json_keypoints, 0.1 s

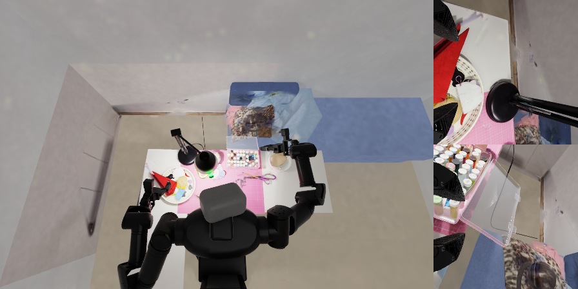R 496 -317 88, 29 59 -75, 34 -80 -50, 50. L 274 370 160, 69 -10 -71, -14 -99 0, 91. Camera 80 8 1394, 32 0 -95, -2 -100 -1
{"right": {"points": [460.1, -387.7, 178.5, 483.8, -289.2, 105.5, 507.2, -344.9, 71.0]}, "left": {"points": [190.7, 382.3, 245.3, 266.1, 315.2, 159.9, 281.8, 425.2, 159.6]}}

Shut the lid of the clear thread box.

{"right": {"points": [475.4, -395.7, 177.0, 518.6, -296.5, 112.7, 525.7, -357.7, 68.1]}, "left": {"points": [190.7, 382.4, 245.3, 266.2, 315.7, 159.8, 281.7, 425.2, 159.7]}}
